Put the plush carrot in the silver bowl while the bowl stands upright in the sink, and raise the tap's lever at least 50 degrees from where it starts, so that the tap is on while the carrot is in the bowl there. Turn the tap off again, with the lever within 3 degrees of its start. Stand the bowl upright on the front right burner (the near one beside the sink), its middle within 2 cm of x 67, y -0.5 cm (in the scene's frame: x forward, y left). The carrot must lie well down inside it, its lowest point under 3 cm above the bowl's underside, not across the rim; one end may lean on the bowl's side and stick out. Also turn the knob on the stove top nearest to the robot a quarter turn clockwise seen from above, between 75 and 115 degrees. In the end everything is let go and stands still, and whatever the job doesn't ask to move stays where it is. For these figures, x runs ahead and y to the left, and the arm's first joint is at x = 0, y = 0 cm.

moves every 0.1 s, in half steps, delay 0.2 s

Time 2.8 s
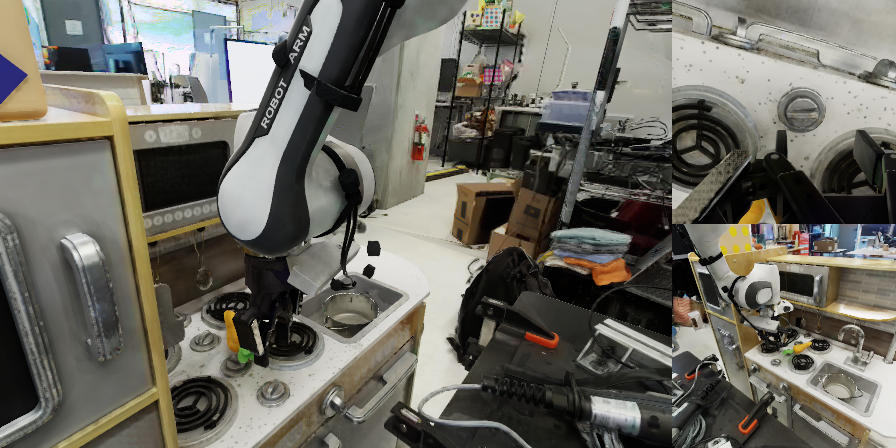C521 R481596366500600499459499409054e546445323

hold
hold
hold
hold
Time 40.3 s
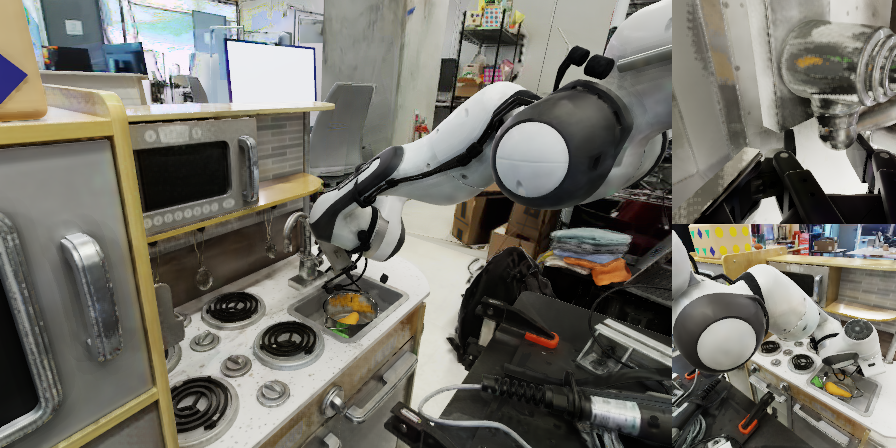C521 R496612471459579546445438556044e567513351

R502488510500496500500
R508480512498494504500
R514464502498494504500
R522448492
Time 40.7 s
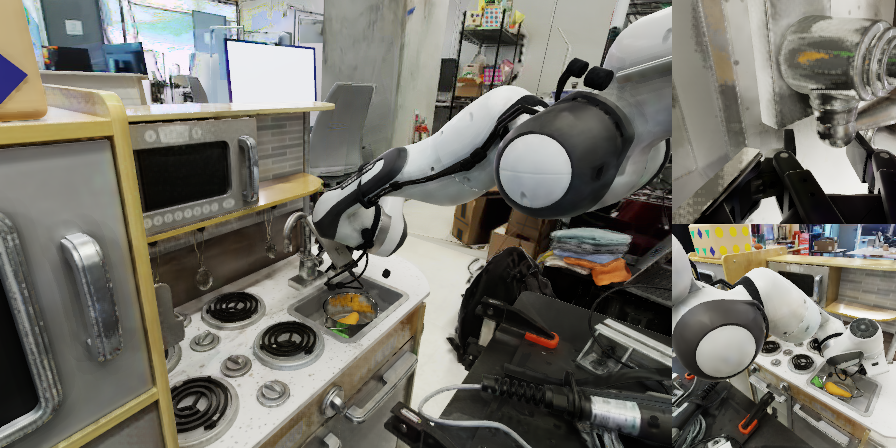C521 R496612472459580544443440557044e568513351

R526432480
R528424464
R522442462
R518462462496498496500
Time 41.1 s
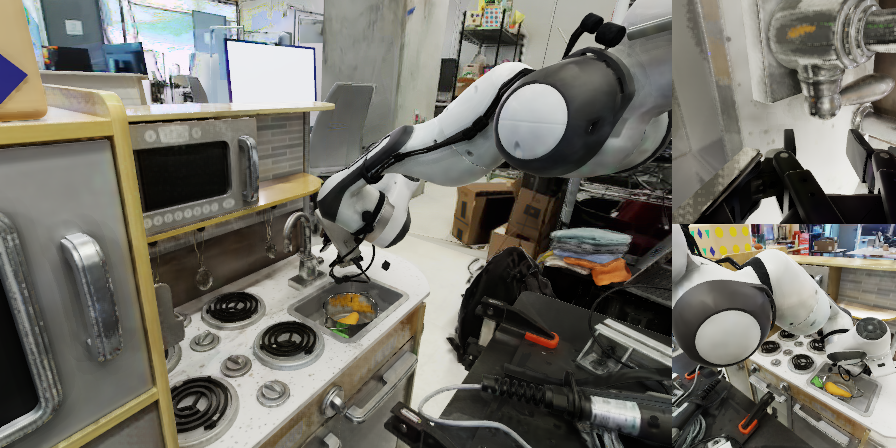C521 R499607473456578544445438555044e568505355

R518482470498500494500
R518494478
R516498484e508470508
R512496490e508478506
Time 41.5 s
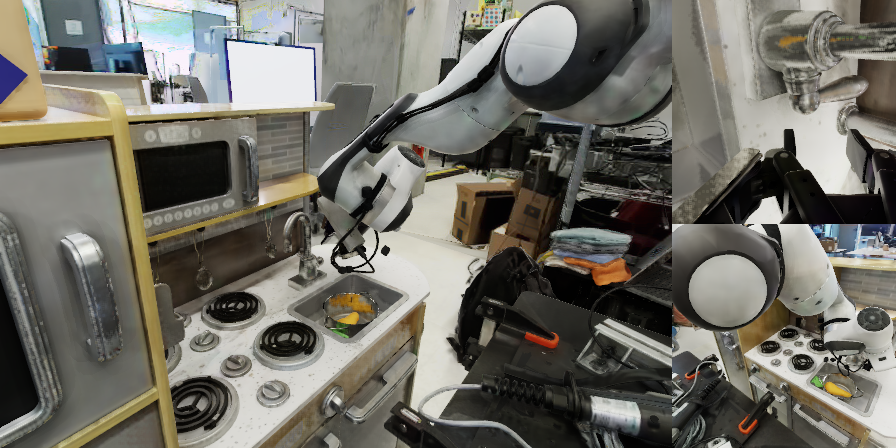C521 R500601470456579542444439556044e569492358

R508494494
R506494498
R504494502
hold
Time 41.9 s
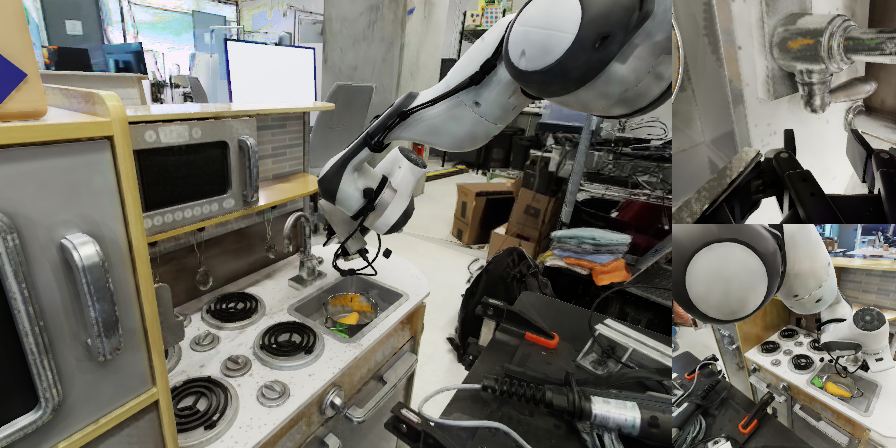C521 R501601468457580543443439556044e569489359

hold
hold
R498504502
R498504502
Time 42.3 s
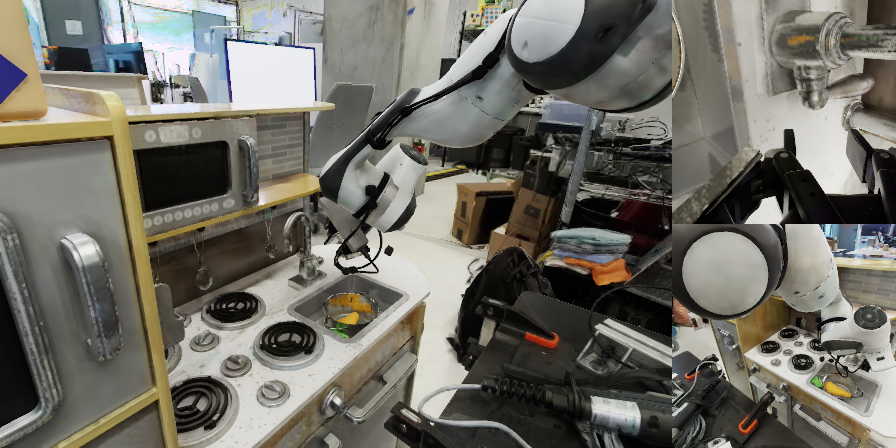C521 R502600468457580542443440556044e570488359

R498502502
R498502502
R498502502
R498504502
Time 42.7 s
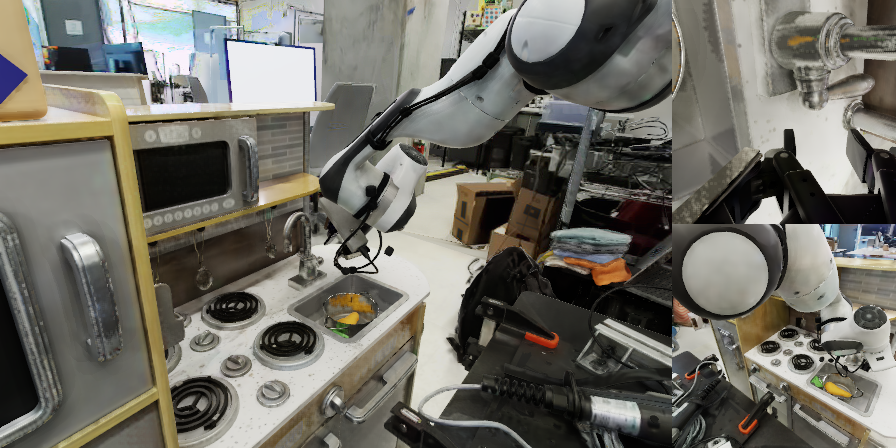C521 R502600468457580542443440556044e570488359

R498504502
R498504502
R498502502
R498502504
R498500504
R498500504
R498500504
R504500496500494498484
R510502488498488494484
R526504470494474486487
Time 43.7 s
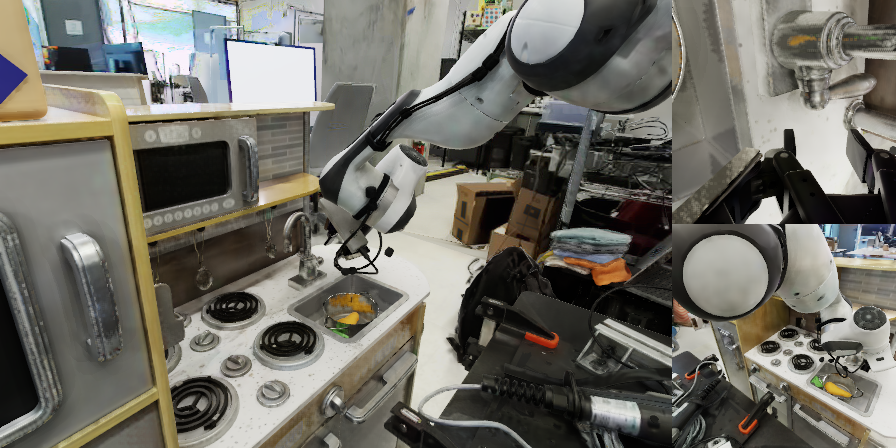C521 R502601468457580543443440556042e570488359

R542508452492462478500
R563510425486446470500
R579504405482434462500
R593498391478426456500
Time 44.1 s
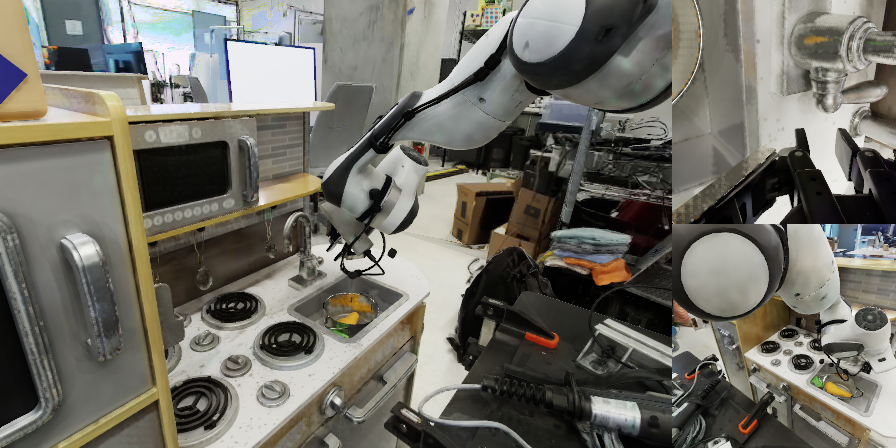C521 R503603466458582539434443549027e571487360

R603494381478422452500
R607492377478422452500
R609492373478424452500
R601492381480432456500
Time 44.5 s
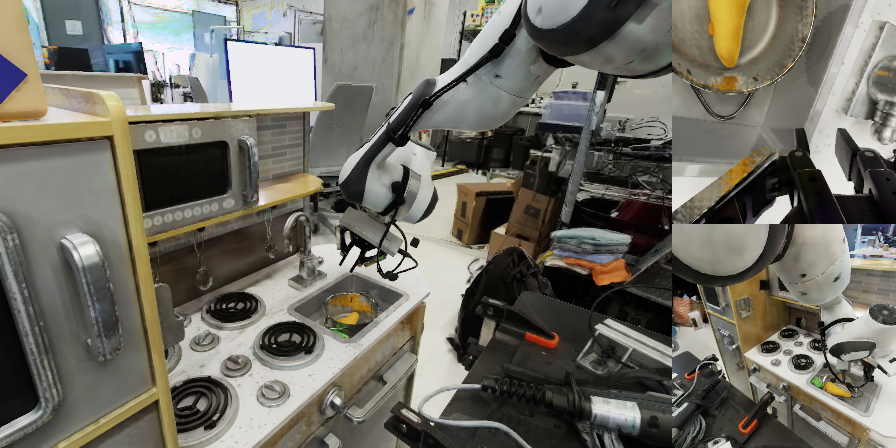C521 R513606456465591521411461525027e574478361

R591490391482440460500
R575486411484454468500
R561484427486464474500
R550480448488476484500
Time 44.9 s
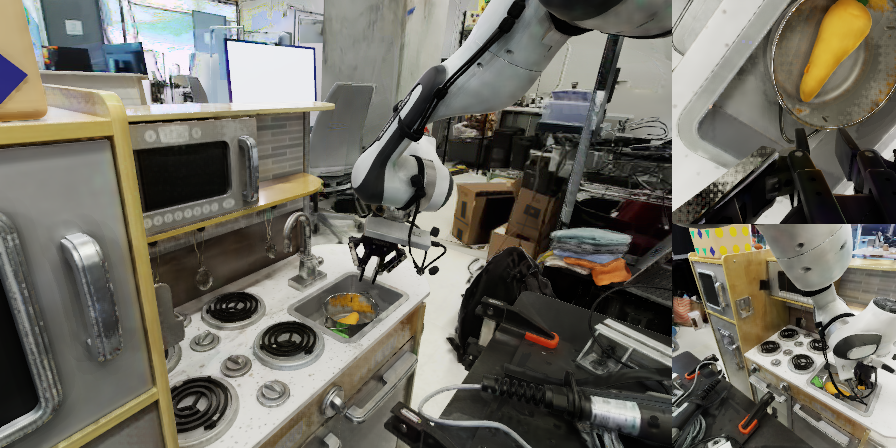C521 R523607444480598506402480496027e574469360

R540480460490486488500
R534480468492492492500
R532480472492494494500
R530480474492494494500
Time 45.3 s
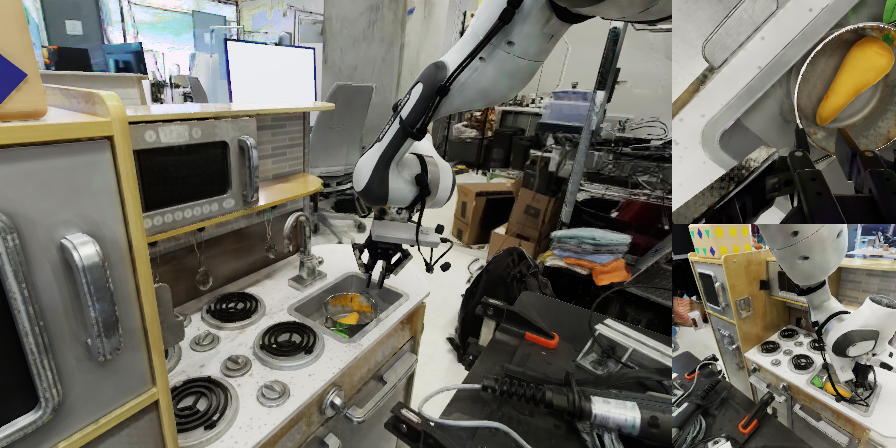C521 R526608439486599502402486486027e572466359

R528480476492494494500
R524482478494496496500
R516486482
R508492488
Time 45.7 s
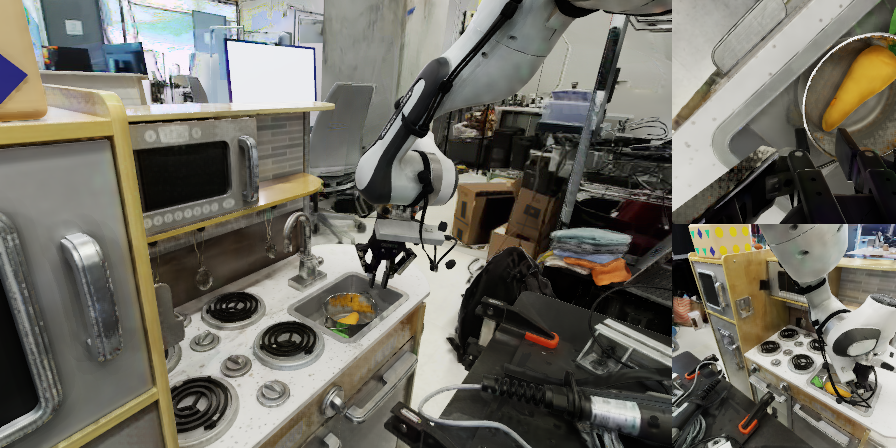C521 R529607438488599500402488485027e573464358

R502500492
R498504498
R496506502
R496504504
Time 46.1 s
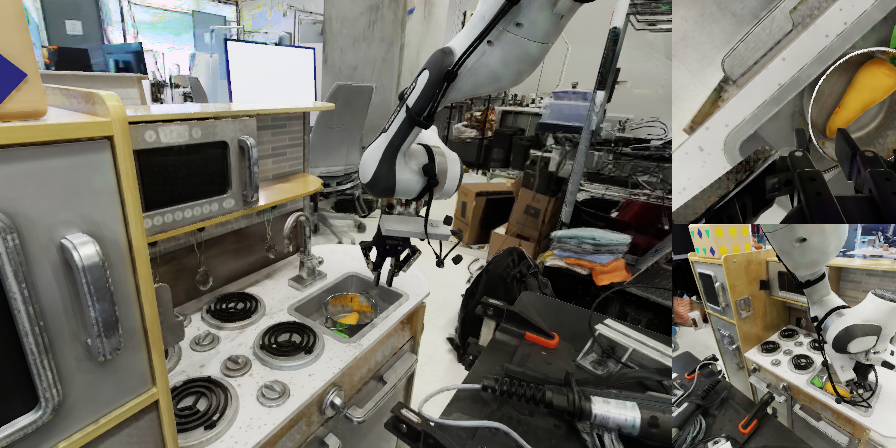C521 R531605435489599498402489484027e573461358

R496504506
R496504506
R496504506
R496504506
R496504506
R496504506
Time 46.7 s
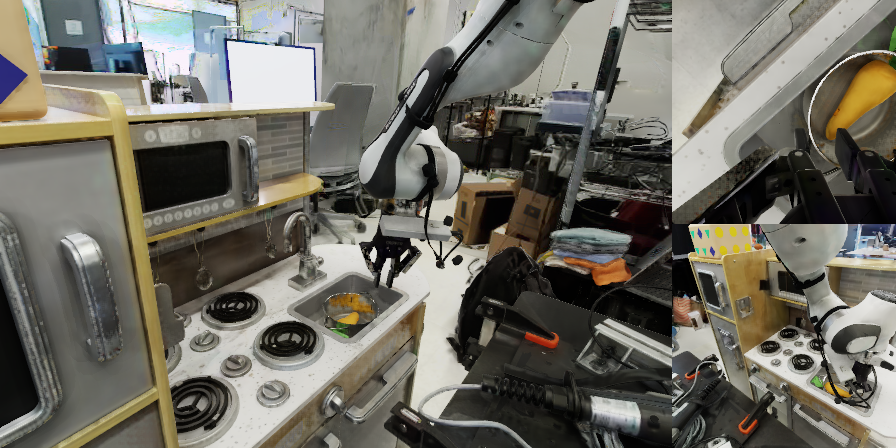C521 R531605435489599498402489484027e573461358

R496504506
R496504506
R496504506
R498504506
R500504504
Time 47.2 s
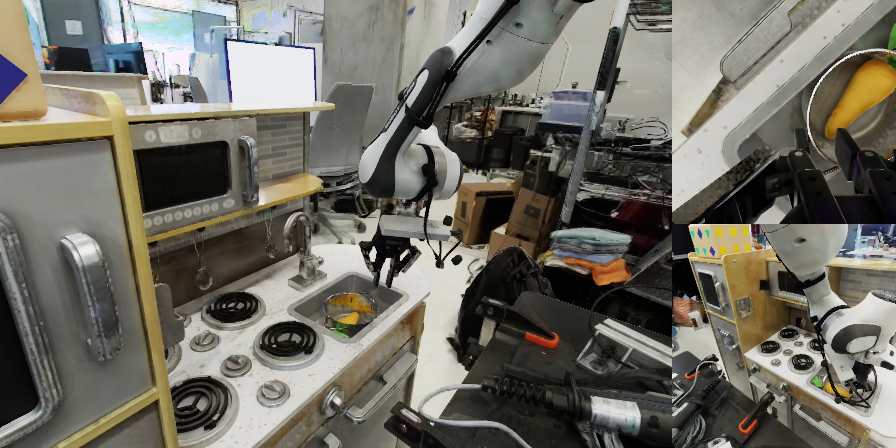C521 R530605435489599498402488484027e573461358

hold
hold
hold
hold
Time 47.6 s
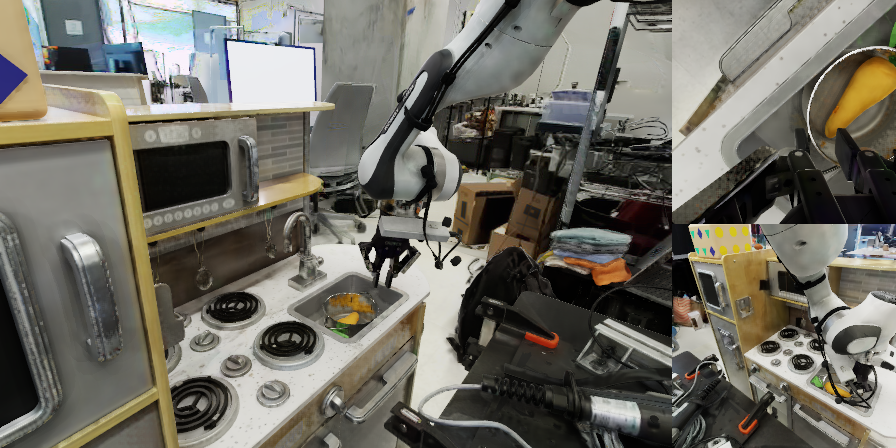C521 R530605436489599498402488484027e573462358

hold
R498508500
R498518498
R496540498
R492560498
R490572500
R486576502
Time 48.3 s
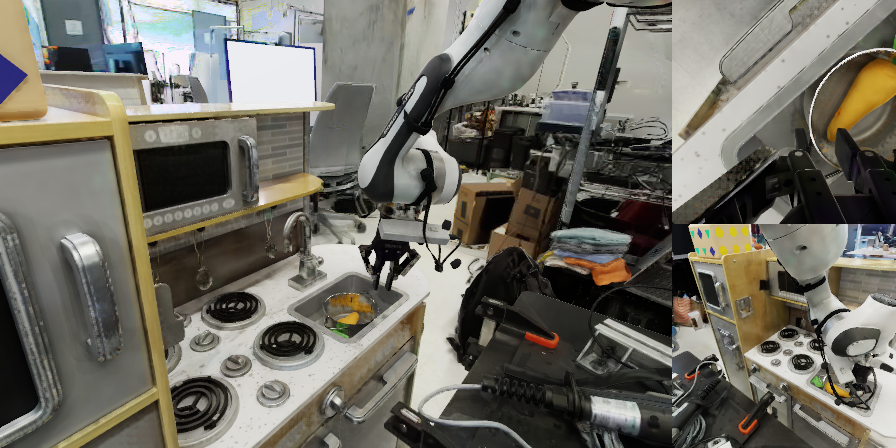C521 R530608435489599498402489484027e572464358

R486568504
R484558506
R486540508
R490528506
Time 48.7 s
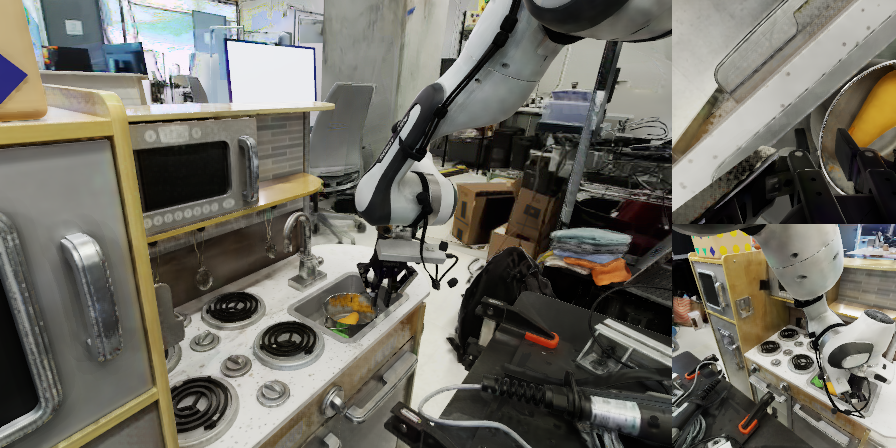C521 R530618434489599498402489484027e571472359

R492516506
R492508506
R492502504
R494500504
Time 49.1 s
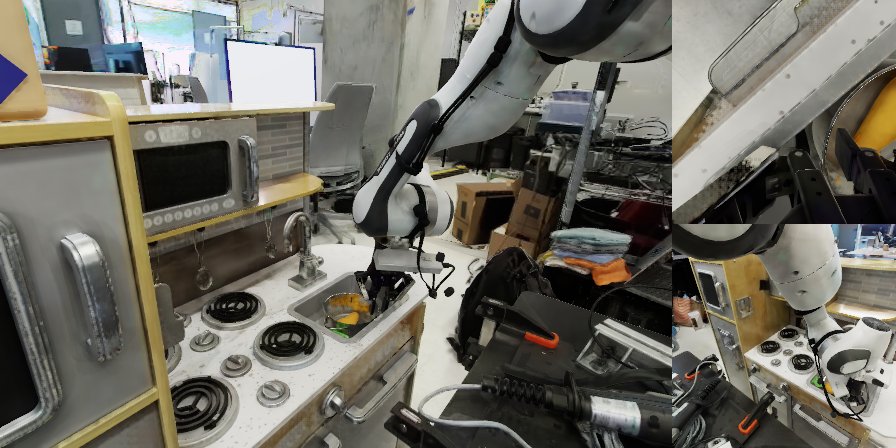C521 R529622435489599498402489483027e571477360

R494500502
R494500500
R496502500
R496502498
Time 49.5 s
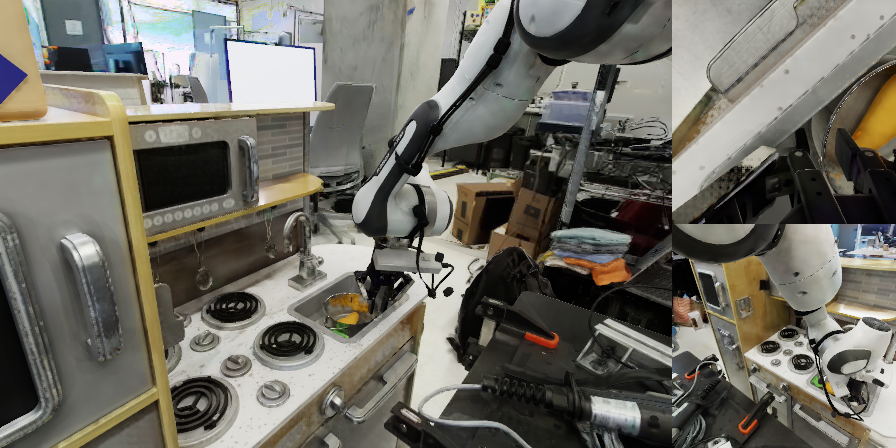C521 R529622435489599498402489483027e571477360

R496500498
hold
hold
hold
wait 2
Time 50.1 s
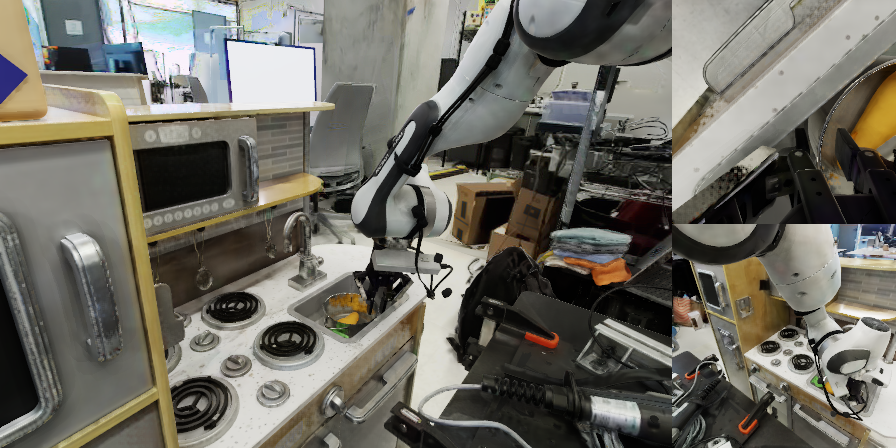C521 R528622435489599498402489484027e571477360

R502500500498500500473
R502500500498500500474
R500500500500500498476
R500500500500500498486
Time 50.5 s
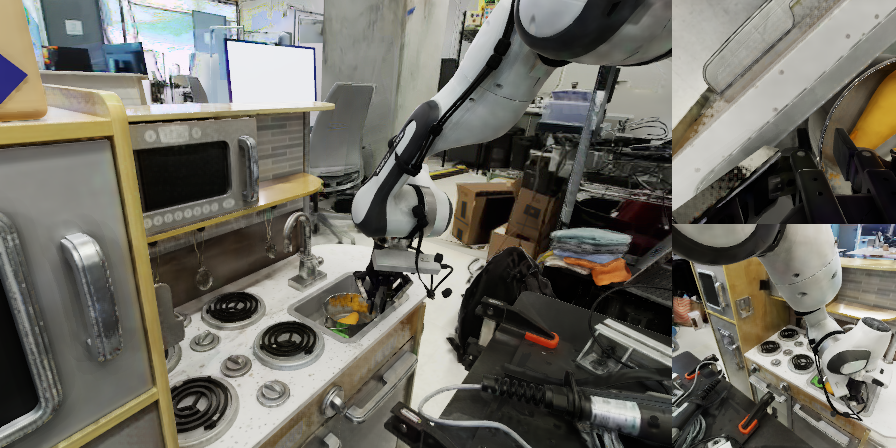C521 R528622435488599498402488484019e571477360

R500500498500498498495
R500500498500498498495
R500500498500498498495
hold
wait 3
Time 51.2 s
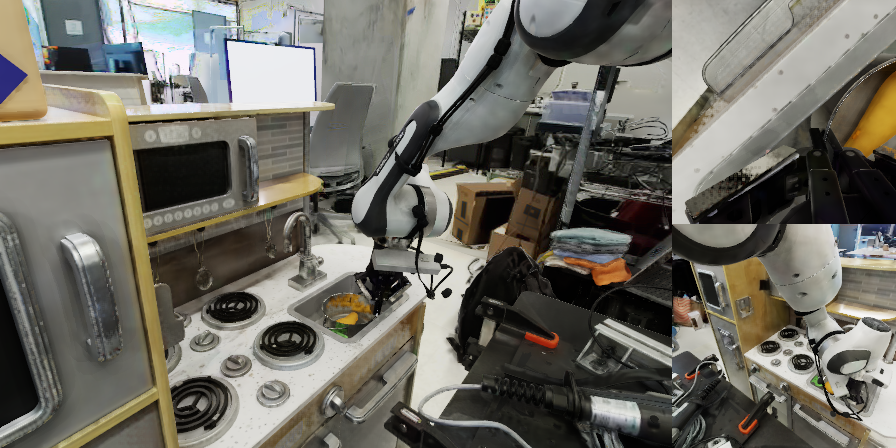C521 R528622435488599498402488484006e571477360

R504500502
R504500502
R504500502
R504500502
R504500500
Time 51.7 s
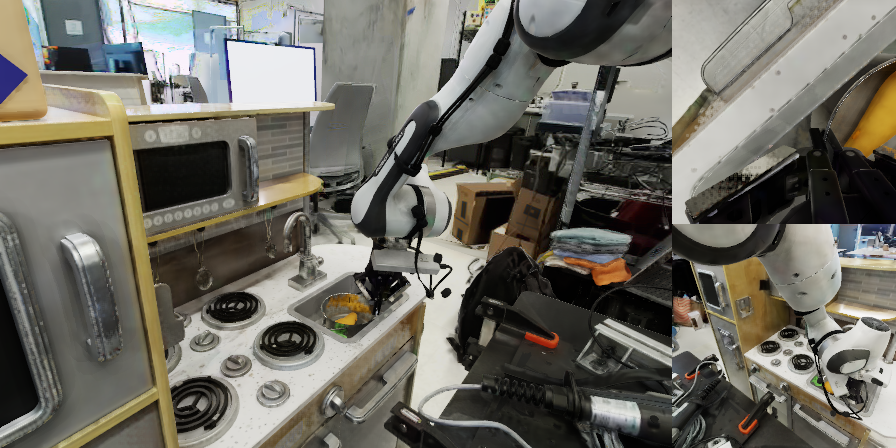C521 R528622435488599498402488484006e571477360

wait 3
R500494498
R500488498
R500466498
R500444498
R500410498
R502380492
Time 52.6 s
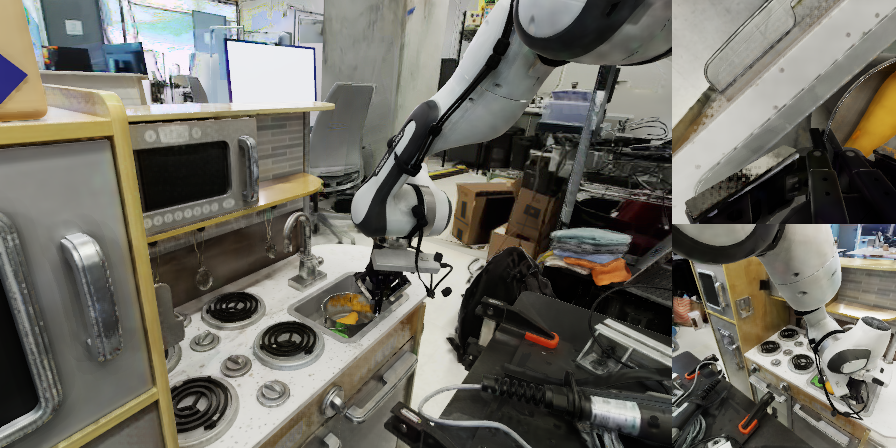C521 R528622436489599499402489484006e571476359

R500364480
R498360466496502500495
R485380440496504500495
R473400420496506500495
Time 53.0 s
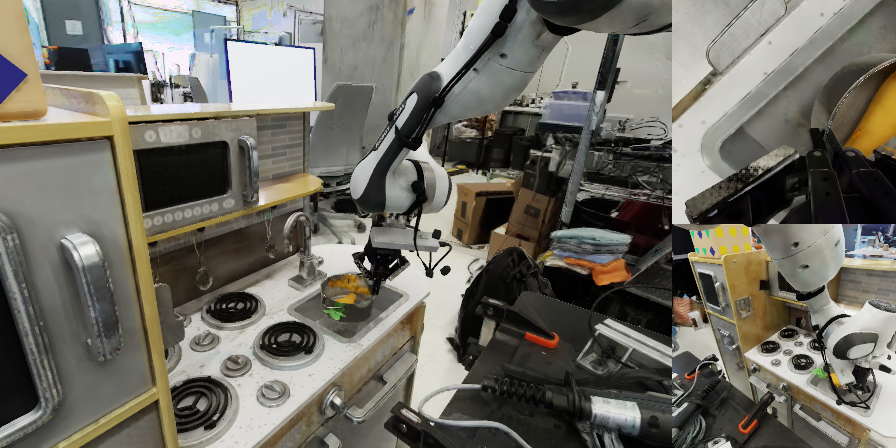C521 R526609438489599500402489484006e571468358

R453432394496510498495
R439456379498512498495
R429470371498514500495
R423478371502516502495
